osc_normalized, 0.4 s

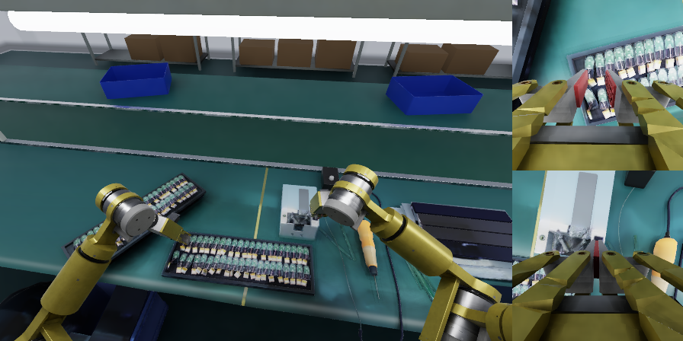R 544 -197 129, 42 1 -91, 1 -100 -1, 0. L 495 247 74, 30 -14 -94, -37 -93 2, 26. Base. Camera 60 1 781, 73 0 -68, -1 -100 -1

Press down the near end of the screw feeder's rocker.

[0.041, -0.008, -0.035, 0.000, 0.000, 0.000, 1.00, 0.000, 0.000, 0.000, 0.000, 0.000, 0.000, 0.38, 0.000, 0.000, 0.000]
